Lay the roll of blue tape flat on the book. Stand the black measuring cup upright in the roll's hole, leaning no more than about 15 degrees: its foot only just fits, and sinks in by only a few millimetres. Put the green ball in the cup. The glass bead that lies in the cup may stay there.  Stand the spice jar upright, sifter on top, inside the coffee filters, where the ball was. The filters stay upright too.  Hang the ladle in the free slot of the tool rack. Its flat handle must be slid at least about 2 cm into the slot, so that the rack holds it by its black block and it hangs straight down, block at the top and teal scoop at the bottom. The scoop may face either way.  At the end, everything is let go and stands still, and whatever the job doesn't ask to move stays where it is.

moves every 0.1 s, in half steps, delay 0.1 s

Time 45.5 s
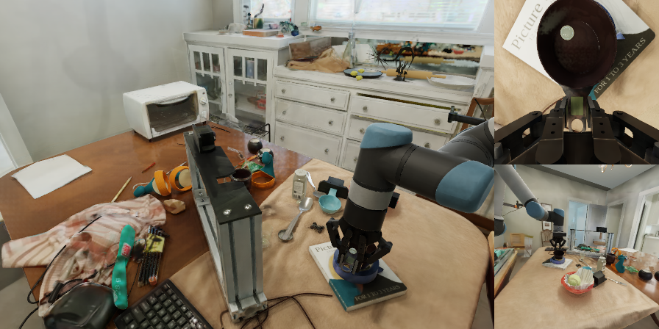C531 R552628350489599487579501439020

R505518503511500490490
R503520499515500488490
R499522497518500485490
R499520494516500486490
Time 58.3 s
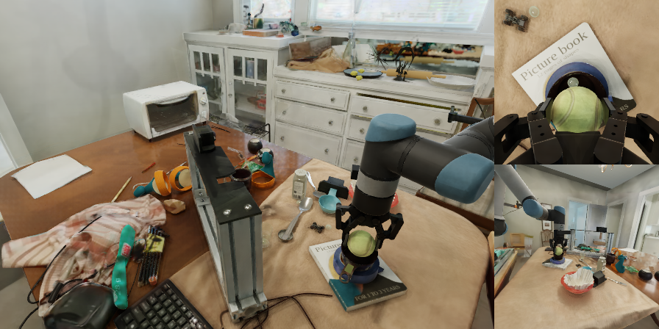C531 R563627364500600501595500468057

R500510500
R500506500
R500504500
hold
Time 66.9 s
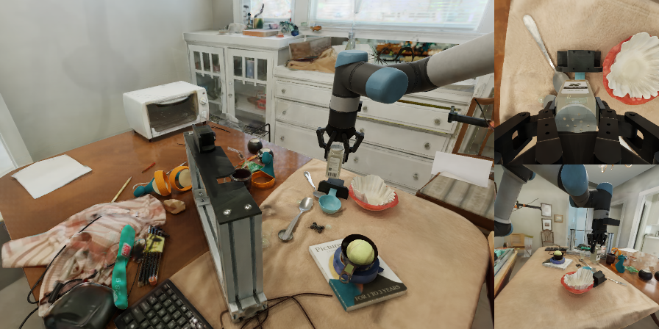C531 R569609434500600499592500461039

R661500463
R642518468
R609522475
R583522483
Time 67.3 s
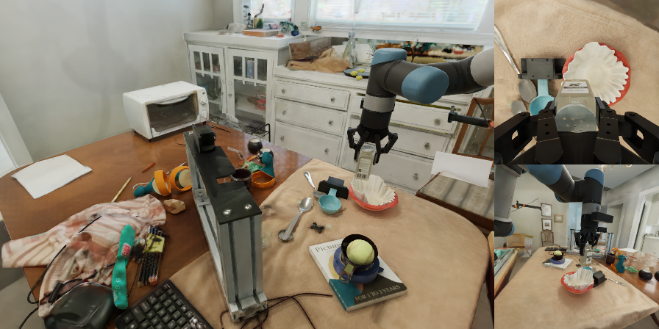C531 R589609429499600499592500460039

R553512490
R531504496
R515496498
R507494500
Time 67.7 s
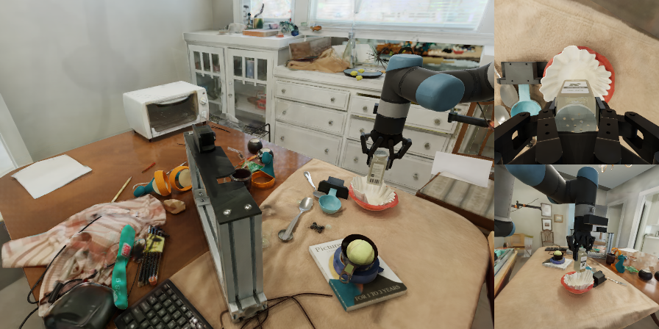C531 R597612427499600499592500460039

R503492502
R502492501
R499492502
R499494502
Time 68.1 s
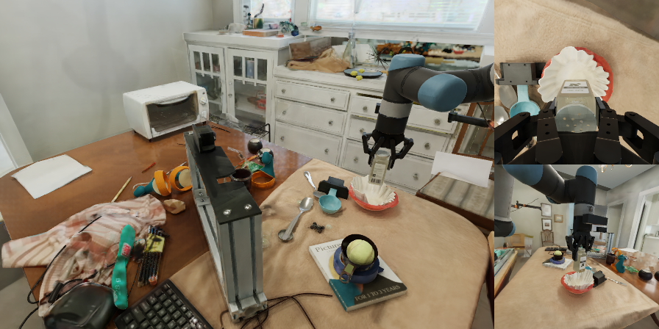C531 R598612427499600500592501460039

hold
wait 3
R498514499
R498528499
R498562496
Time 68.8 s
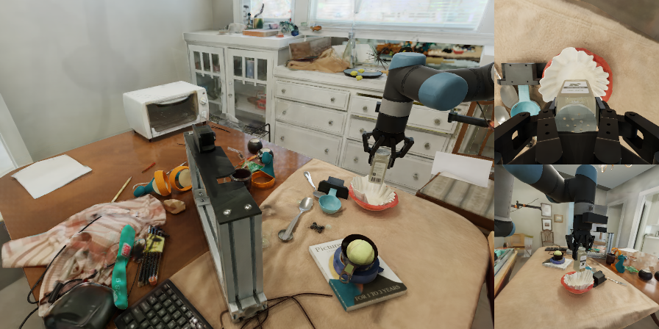C531 R598611427499600500592501460039

R498592496
R499612494
R499622494
R499608494
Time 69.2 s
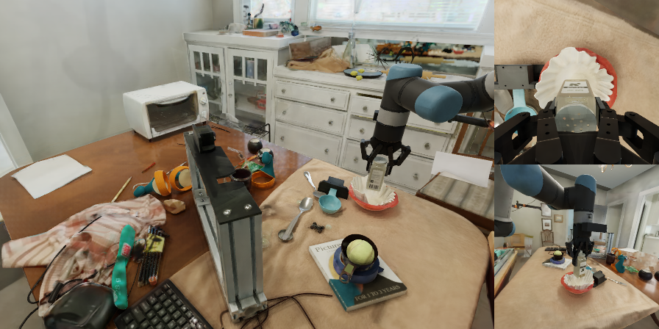C531 R598619428499600501592501460039

R499590494
R499566494
R499548494
R499532494
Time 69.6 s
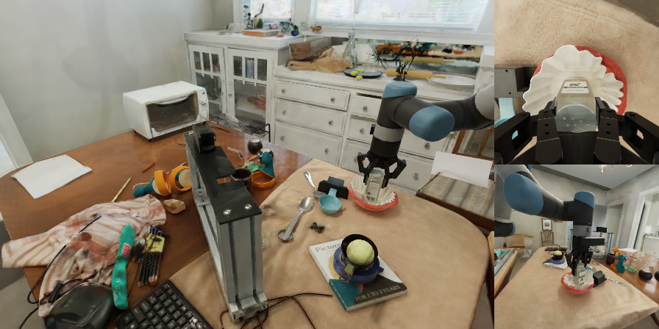C531 R598630428499600501592501460039

R500522496
R500516496
R500512496
R500510496
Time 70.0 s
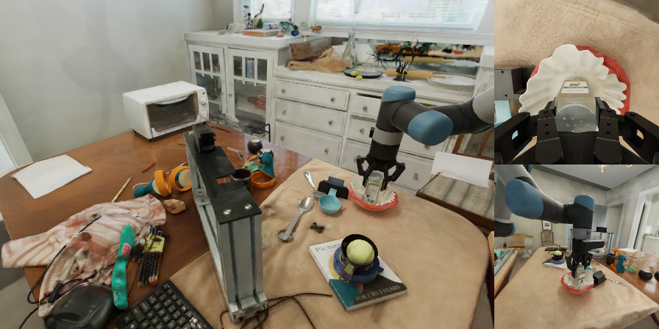C531 R598632428499600501592501460039

R501510494
R500508496
R500506496
R499504497
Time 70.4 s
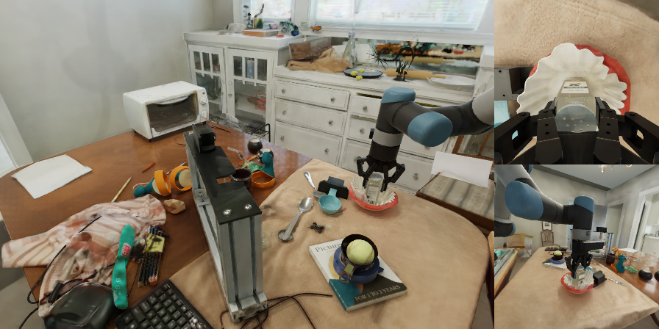C531 R598633427499600500592501460039

hold
hold
hold
R500500500498500499523
R500498500498500499523
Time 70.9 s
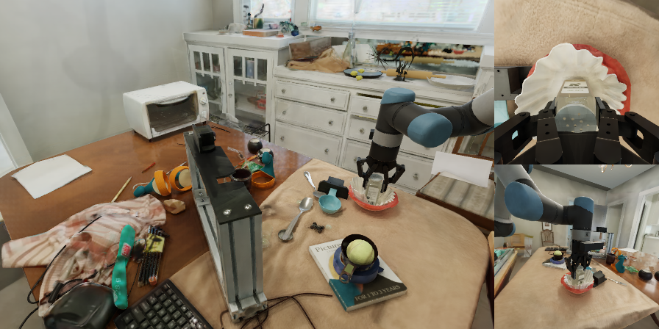C531 R598633427499600500592501460039

R500498500498500499523
R500498500500500500523
R500498500500500500523
R499498502500500500509
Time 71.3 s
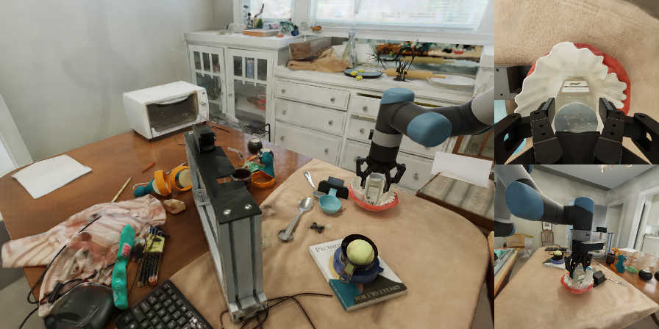C531 R598633427500600499592500460058

hold
hold
R501490503
R502480501
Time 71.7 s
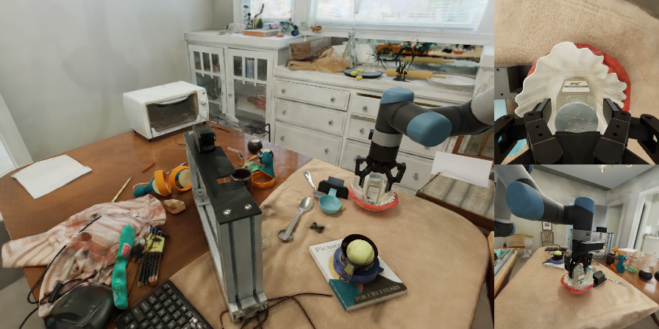C531 R598633427500600499592500460062

R502456501
R502430501
R497398505499500502500
R495374509
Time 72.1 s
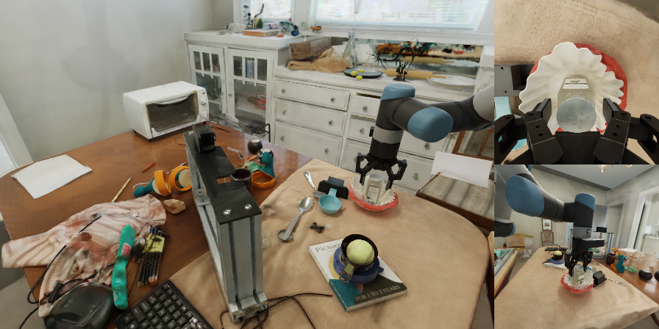C531 R598629427500600499592500460062

R481372523485500509500
R467378538474500515500
R442410563454500526500
R424440585440500533500
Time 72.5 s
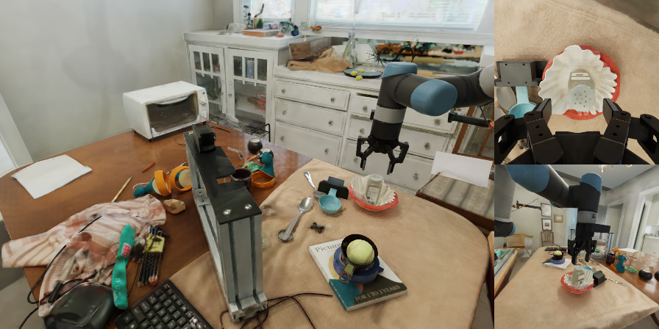C531 R595615429497600493592500460062

R410490600427500539500
R402530609418500541500
R410560600425500538500
R419578589432502534500
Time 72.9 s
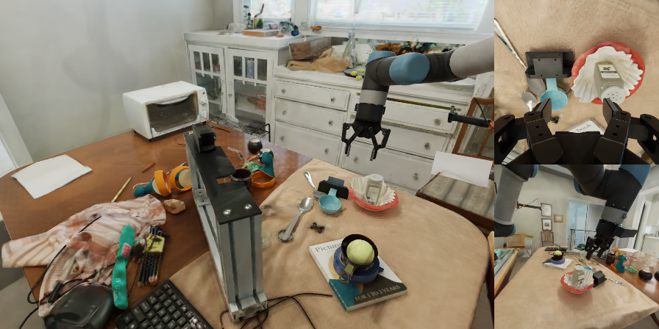C531 R585612440483592466592503460062

R440574567449502525500
R456566548462502519500
R475546529477502511500
R487530518486500508500
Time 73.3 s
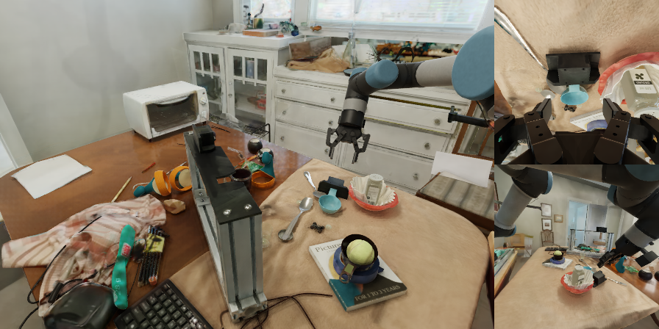C531 R576621449472579445591504459062

R496518510492500505500
R500510504
R502506504
R503504502
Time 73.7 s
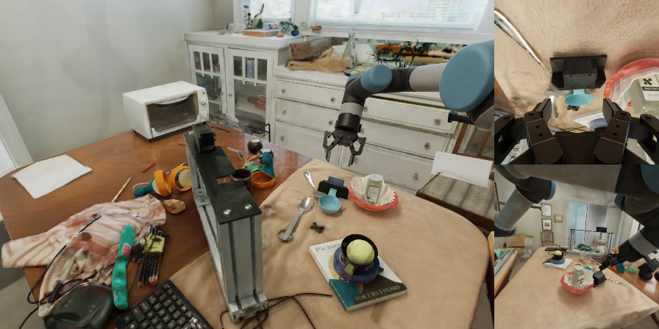C531 R575623451471576442591504459062

R503502502
hold
hold
hold
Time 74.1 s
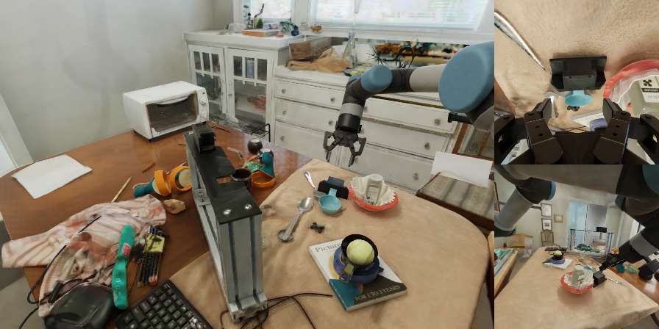C531 R575624451470575441591504459062

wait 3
R498510496502500501500
R495522492502502504500
R493548484503502507500
R490570478504502509500
R490578475505502508500
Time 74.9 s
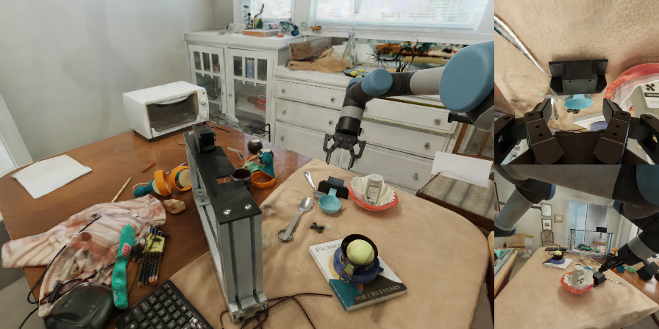C531 R575627450469575442591506459062

R488580474503502507500
R490566478
R492552483
R494538487
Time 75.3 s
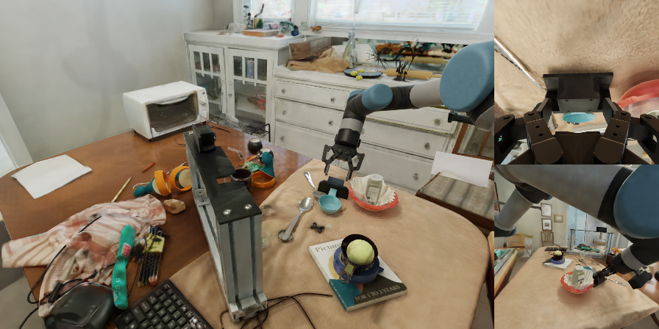C531 R574637447466575443590509458062

R495532490
R495524492
R494518494
R496512495
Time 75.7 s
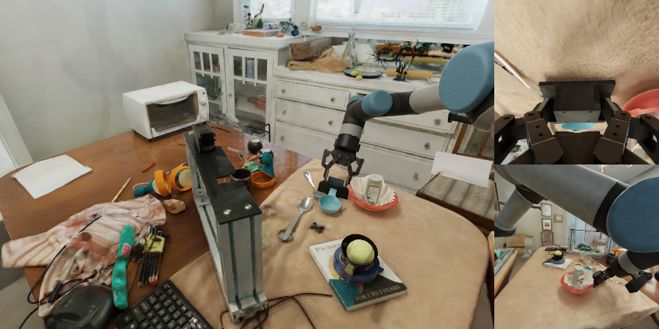C531 R574640446466575444590509458062

R496508495
R496506495500498500460
R498504496500498500460
R497504498500498500460
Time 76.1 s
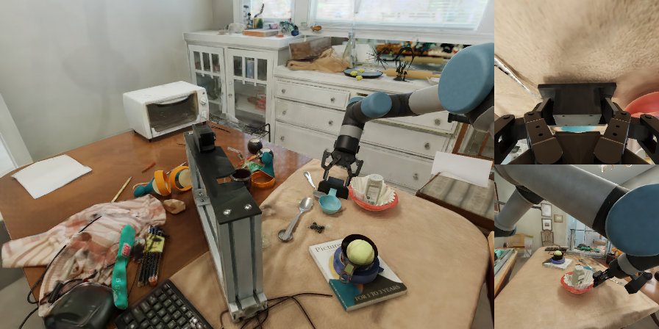C531 R574641446466575444590509458062

hold
R500500500500500500460
R500500500500500500460
R500500500500500500460
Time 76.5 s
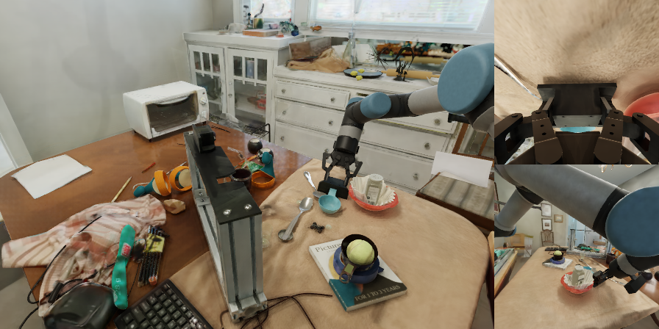C531 R573642446466575443590509458051

R500500500500500500460
R499498502
R493494503
R490488505
R484474507
R482458510
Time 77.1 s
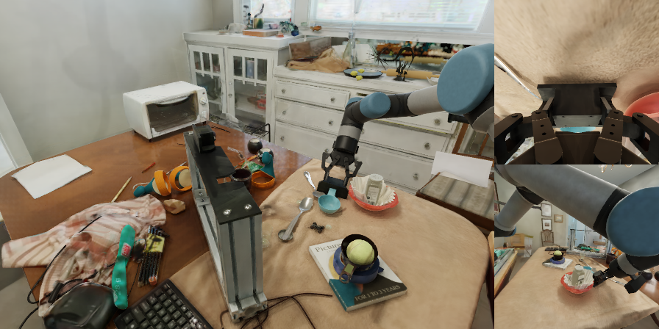C531 R573641446466575443590509458051

R478434510
R476412509503498499490
R472392497509486496490
R469376486518476494490
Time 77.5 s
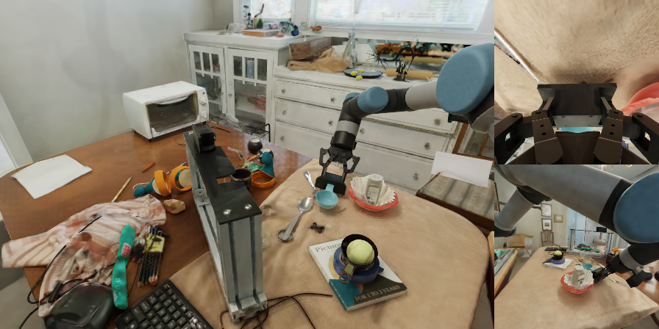C531 R570636446467575443591509459051

R459374463531456491490
R452376445541440490490
R441386424555422491490
R431394410565410493490
